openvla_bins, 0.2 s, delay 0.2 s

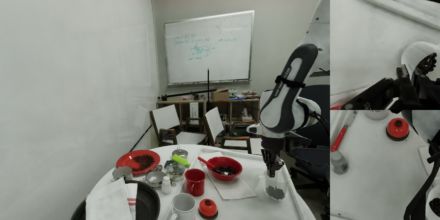R 432 260 657, 7 98 17, -11 18 -98, 4. Camera 533, -7 -97 -24

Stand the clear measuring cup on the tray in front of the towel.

129 132 129 128 128 128 1
